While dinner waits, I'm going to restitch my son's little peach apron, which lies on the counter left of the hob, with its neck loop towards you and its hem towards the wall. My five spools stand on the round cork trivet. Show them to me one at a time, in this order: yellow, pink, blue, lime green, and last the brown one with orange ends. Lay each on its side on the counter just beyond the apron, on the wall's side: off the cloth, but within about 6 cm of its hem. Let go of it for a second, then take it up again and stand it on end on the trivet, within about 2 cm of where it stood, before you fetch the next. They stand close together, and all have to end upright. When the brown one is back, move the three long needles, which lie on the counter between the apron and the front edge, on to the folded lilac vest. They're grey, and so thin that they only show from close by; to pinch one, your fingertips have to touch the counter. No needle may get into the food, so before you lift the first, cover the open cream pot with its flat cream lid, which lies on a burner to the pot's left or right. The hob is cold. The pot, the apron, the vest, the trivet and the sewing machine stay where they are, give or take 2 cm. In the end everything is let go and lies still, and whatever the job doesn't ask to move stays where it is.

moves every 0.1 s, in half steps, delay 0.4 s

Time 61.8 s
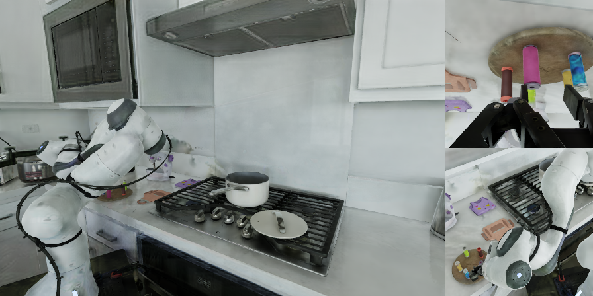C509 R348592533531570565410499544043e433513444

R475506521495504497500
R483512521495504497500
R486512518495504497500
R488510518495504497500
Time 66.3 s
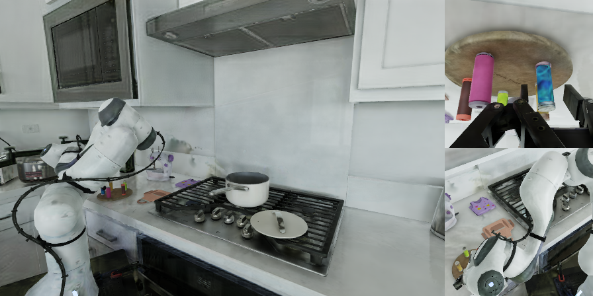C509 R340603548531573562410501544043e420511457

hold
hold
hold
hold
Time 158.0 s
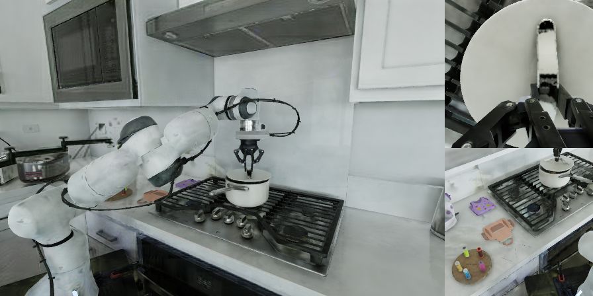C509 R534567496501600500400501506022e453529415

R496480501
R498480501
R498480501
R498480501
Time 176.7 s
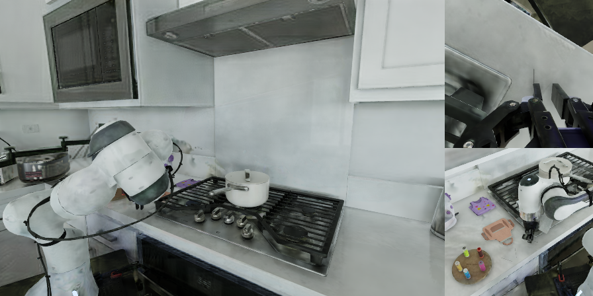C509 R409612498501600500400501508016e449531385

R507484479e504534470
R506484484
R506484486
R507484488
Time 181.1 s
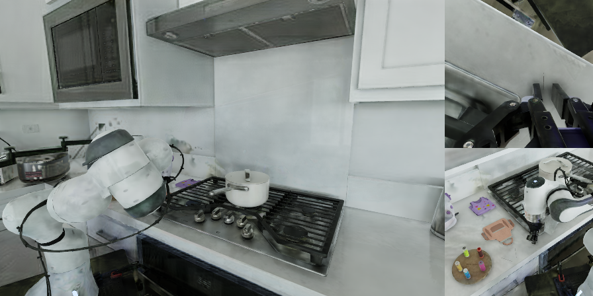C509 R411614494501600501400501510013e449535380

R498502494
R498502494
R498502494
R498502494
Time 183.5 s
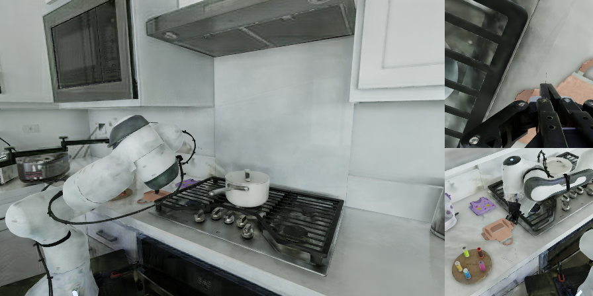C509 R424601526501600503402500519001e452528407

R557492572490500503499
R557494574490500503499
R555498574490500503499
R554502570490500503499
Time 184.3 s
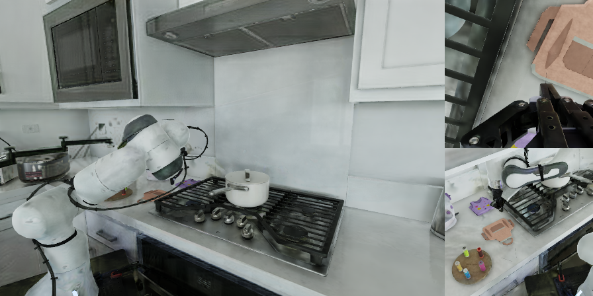C509 R438599553501600505403500524001e450528430

R549534567487500506499
R539540552488500508499
R533550545486500510499
R526558536487500512499
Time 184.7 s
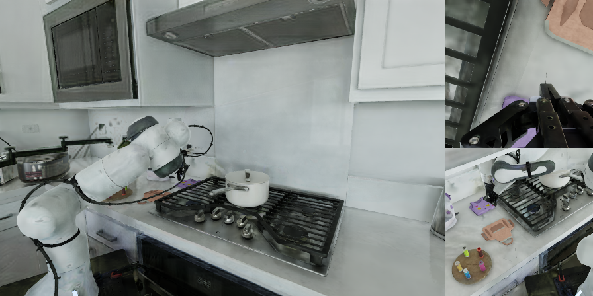C509 R445597566503600505403502526001e447530442

R521562525485498512499
R517568518485498514499
R513572511485500514499
R507572502485500514499
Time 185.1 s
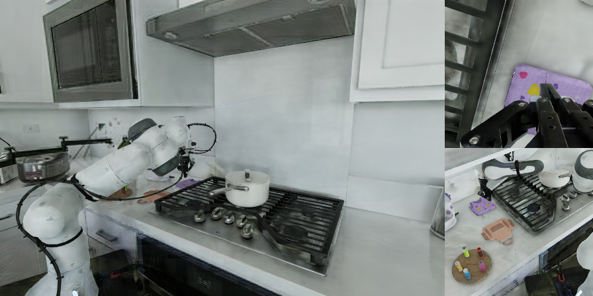C509 R452597576506600506404504529001e443532452

R505572496485500512499
R502572491485500512499
R499572488485498512499
R498572486485500512499
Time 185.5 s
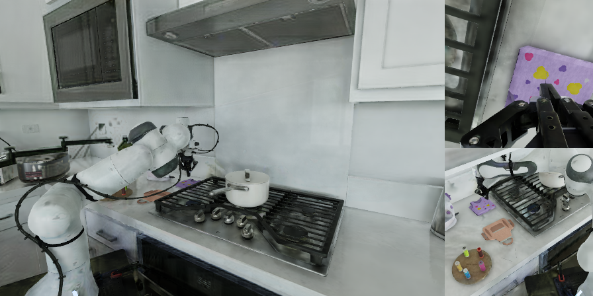C509 R455598582506600506405504531001e441535458

R498574484485500512499
R497574482485500512499
R495574481485500512499
R493574481485500512499
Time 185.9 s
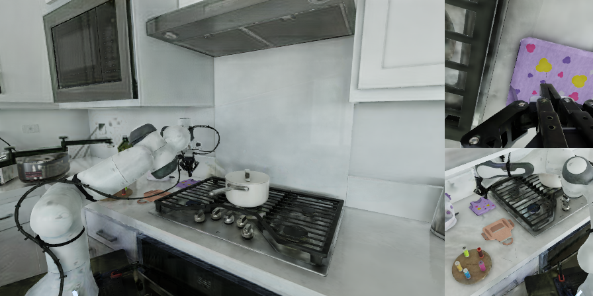C509 R456599585506600506405503533001e440537460

R492574479485498512499
R490572478485498512499
R489570476485498512499
R491568475484498511499
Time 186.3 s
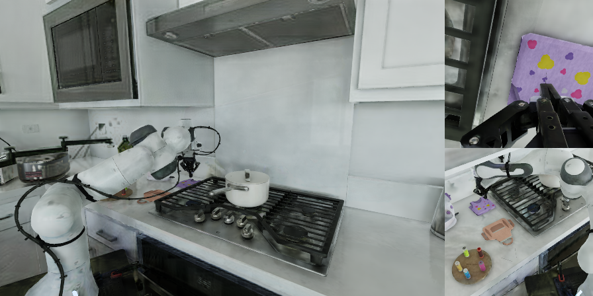C509 R457600586505600506406503534001e440538462

R491568474484498511499
R491568474484498511499
R490562478487498512499
R492546486490498509499
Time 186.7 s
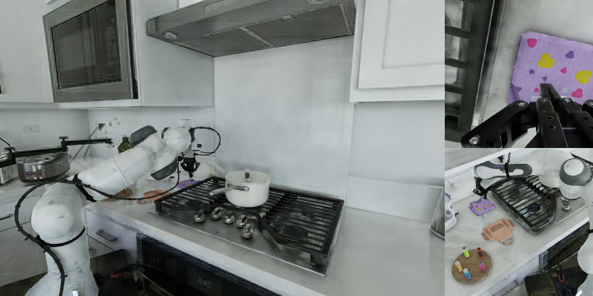C509 R457601586505600507406503534001e440539462

R496526493495498505499
R498506499
R498492501
R500488500
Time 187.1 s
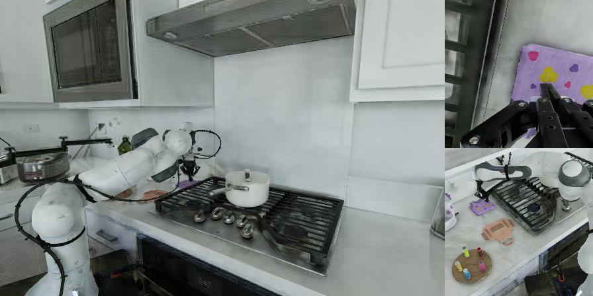C509 R456608583501600500406501534001e440542463

R499490498
R499492498
R501494496
R503496495
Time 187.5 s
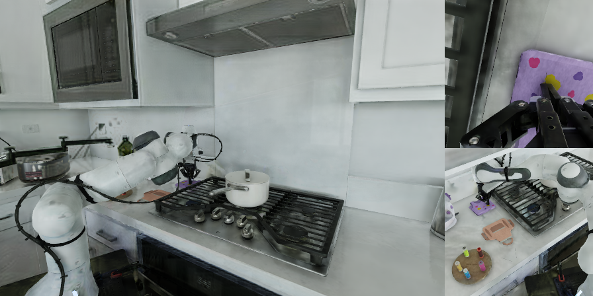C509 R456610583500600499406500533001e440544464

R503496495
R503498495
R503498495
R503498495
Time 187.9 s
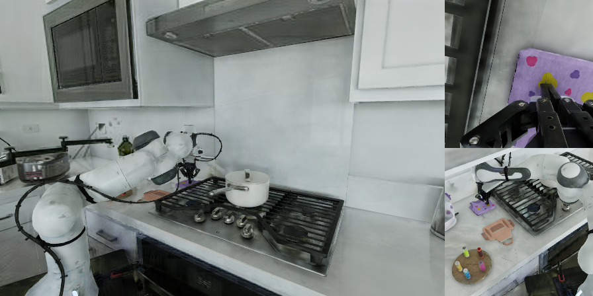C509 R456609584500600500406500533001e440544464

R501500496
R501502496
R499502496
hold
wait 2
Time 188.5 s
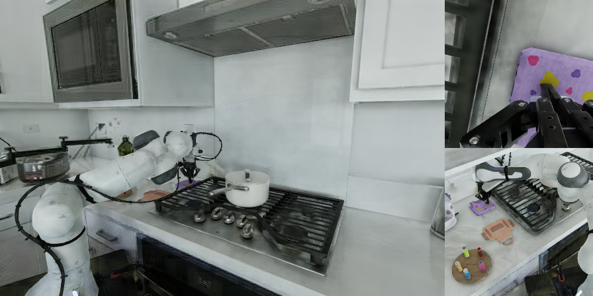C509 R456609583500600500406500533001e440543464

hold
hold
hold
R501502502500500500522
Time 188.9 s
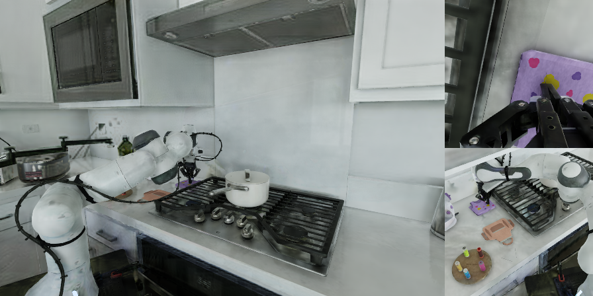C509 R456609583500600499406501533001e440543464

R501502502500500500522
R501502502500500500519
R499500502500500500510
R499500502
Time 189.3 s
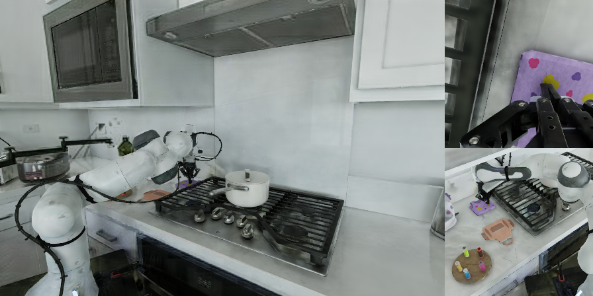C509 R456609583500600499406501533004e440543464

hold
hold
hold
hold
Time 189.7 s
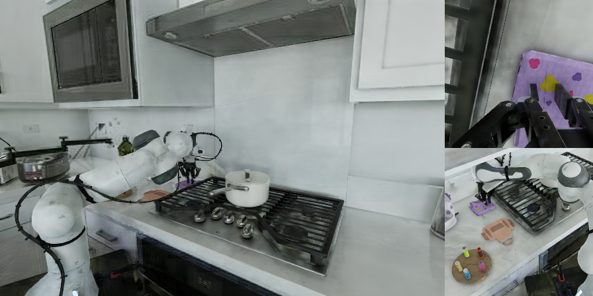C509 R456609583501600499406501533023e440543464

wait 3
R498490499
R494480493501502502500
R474466474501510502500
R456456454501516502500
R437458434501520504500
R430464418501522502500
R426474410501522502500
R441484427501516502500
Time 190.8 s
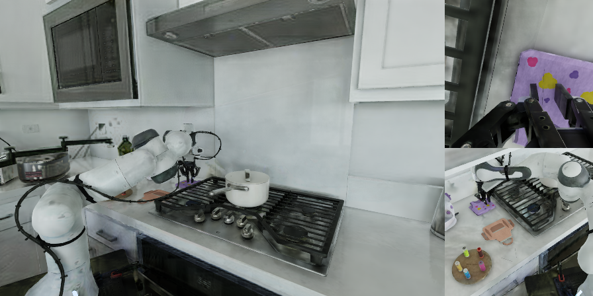C509 R454606582501600500407501536023e441541461

R439488428501516502500
R435490429503516503500
R428486424505518503500
R441484437504514501500
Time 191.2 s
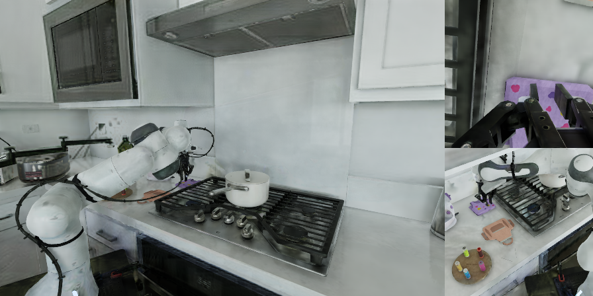C509 R445602572501600498411502545023e444535453

R441482435504516501500
R438482434504518501500
R429482428504520501500
R442480441506514500500
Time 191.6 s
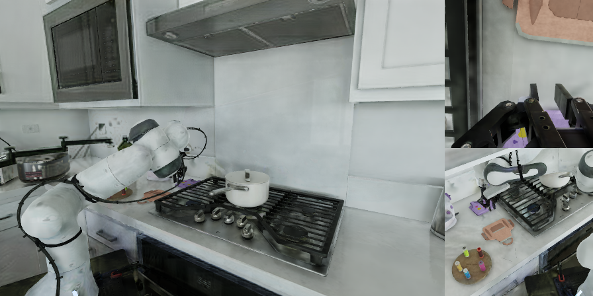C509 R437603563500600498414501551023e447531445

R442480439506516500500
R441480437506516500500
R434480431506520500500
R445478444506516498500
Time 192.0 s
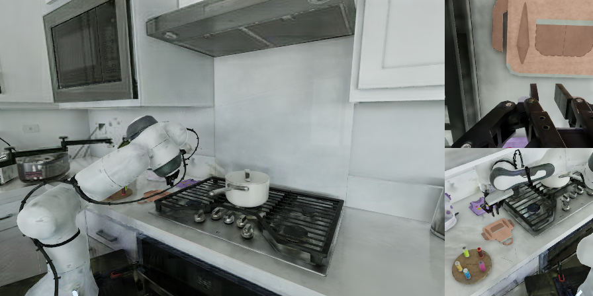C509 R429603554500600497419502558023e448528437

R443478443506516498500
R441480442508516498500
R433478435508518498500
R447476450508516498500
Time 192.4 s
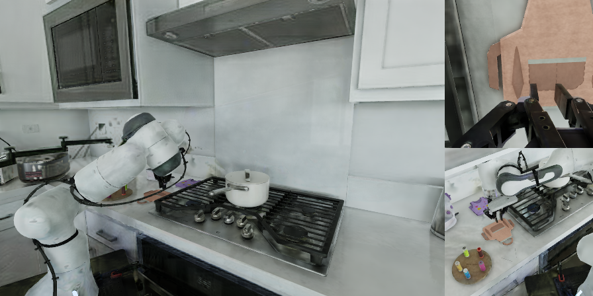C509 R421604545499600497423501564023e449525430

R447478448508516498500
R444480447508518500500
R436480441508520500500
R448478454508516500500
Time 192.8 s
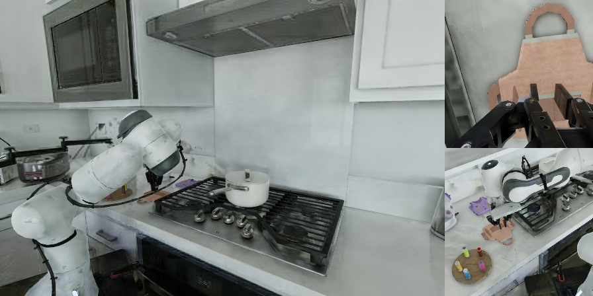C509 R412606536500600497428502570023e449523424

R448480452508516498500
R445482451508518498500
R443482451510520497500
R446484455510522497500
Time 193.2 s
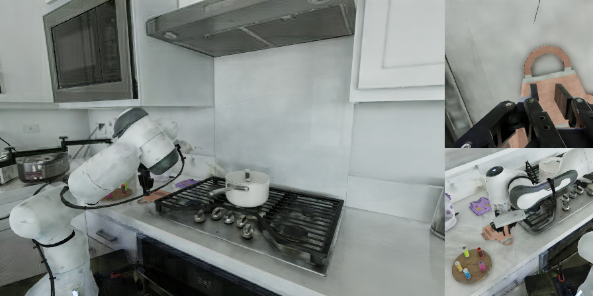C509 R404607527499600496434502575023e448522419

R453484463510522497500
R461484471510520499500
R471480483510516499500
R477478492510512499500
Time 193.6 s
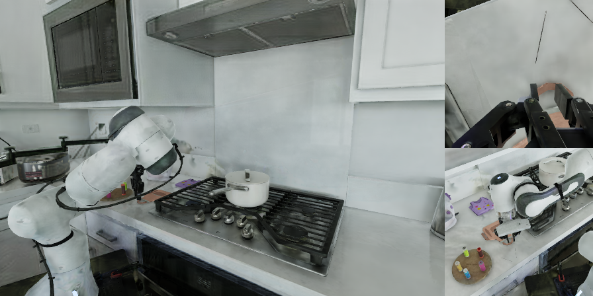C509 R396609518499600496441503581023e448520414

R481476497510510499500
R482476501510508499500
R482476501510508499500
R487474506510506499500
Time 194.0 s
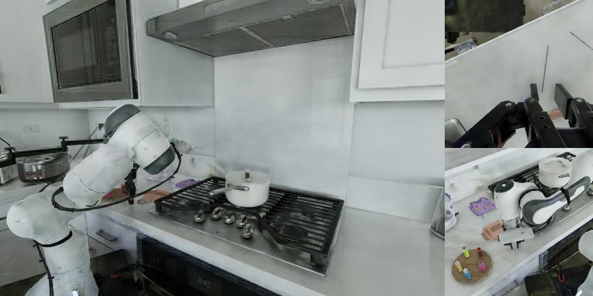C509 R391611512499600496448503585023e447519411

R487474506510504499500
R488474508510504497500
R488474509510504497500
R491472513510502497500
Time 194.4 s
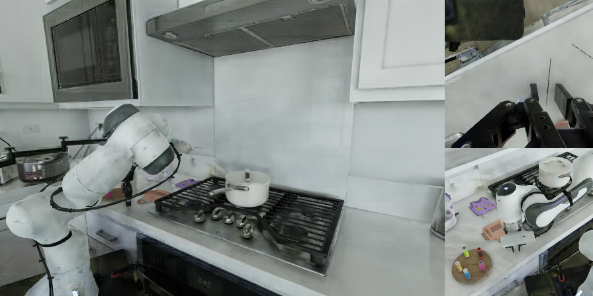C509 R389612510499600496451503587023e447519410

R494470516510502499500e492490488
R496470518510502499500
R496468518510502499500
R496468518510502499500
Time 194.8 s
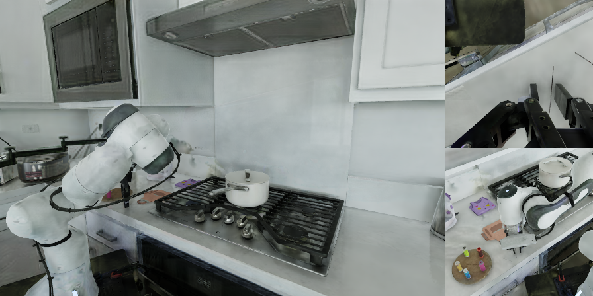C509 R388613508499600496452503588023e447519409

R498472515508500500500
R499482511
R499492504
hold
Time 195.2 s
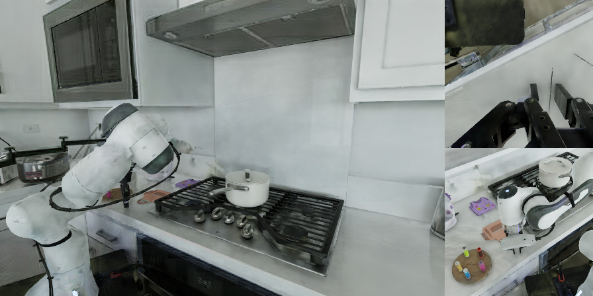C509 R388612509500600498452502588023e446519409

hold
hold
R501510502
R503516503
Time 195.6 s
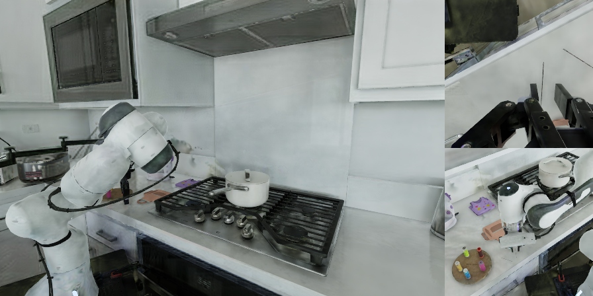C509 R387609511500600500453499588023e446518408

R502518501
R502522501
R501524502
R501522504
R501520504
R502520506
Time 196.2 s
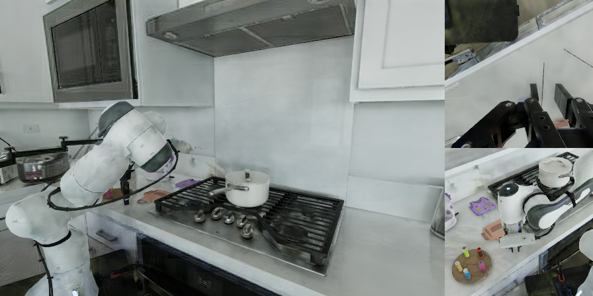C509 R388610510499600500453500588023e445517408

R502520506
R502522508
R500518508
R500514508
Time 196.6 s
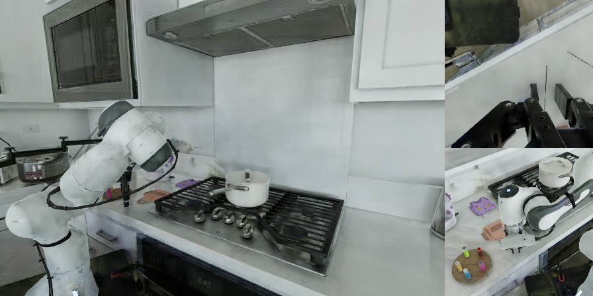C509 R388612510499600499454500589023e445517408

R500512508503496497500
R500510508503496497500
R500510508
R500510508
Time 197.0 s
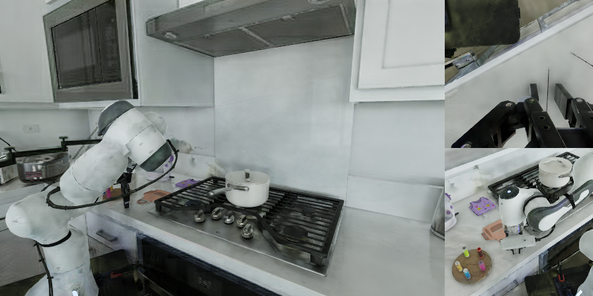C509 R388614510498600499454500589023e445517408

R500508506
R497506505
R499506502
R499506502
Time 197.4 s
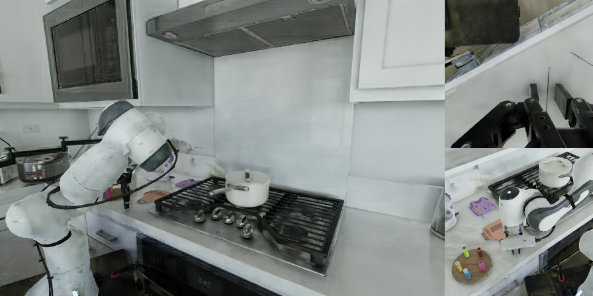C509 R388614510499600500453500588023e445517409

R499506502
R499506502
R499506502
R499506502
R499506502
R499506502
R499506502
R499506502500500500477
R499506502500500500477
R499506502500500500481
R499500498500500500490
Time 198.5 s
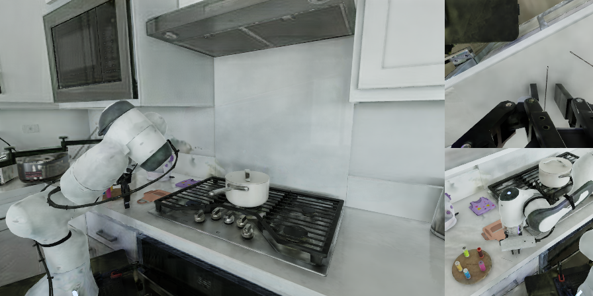C509 R388614511500600500452500588023e445517409

hold
hold
hold
hold
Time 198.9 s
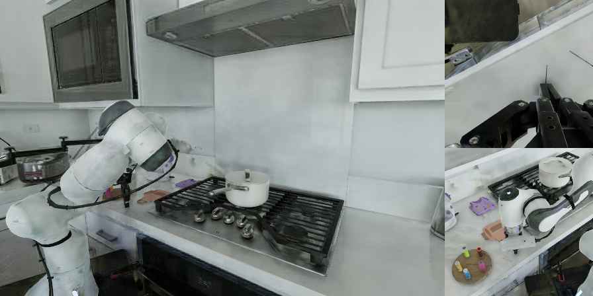C509 R388614511500600501452500588001e445517409

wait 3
R499490498
R502482499
R511460511498496501500
R521440525498494501500
R539432543498492501500
R549432557497490503500
R550440561495490504500
R551450565495490505500
R552460569493492506500e507510550
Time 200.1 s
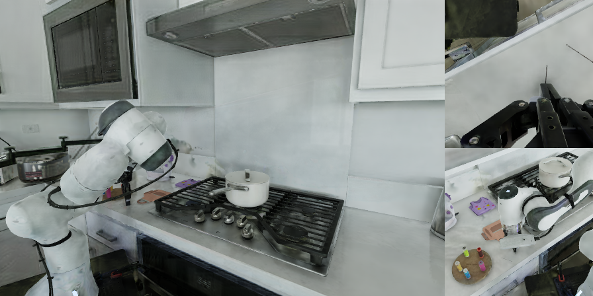C509 R390610514502600502451499587001e445517410

R554466570493492504500
R557472574493490504500
R560474575493490504500
R562476574492490502500
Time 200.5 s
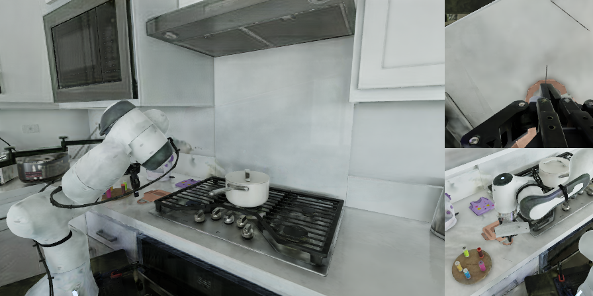C509 R398604524502600503448498585001e445517413

R564478574492490502500
R564480576494490502500
R564482576494490500500
R566484575494490500500
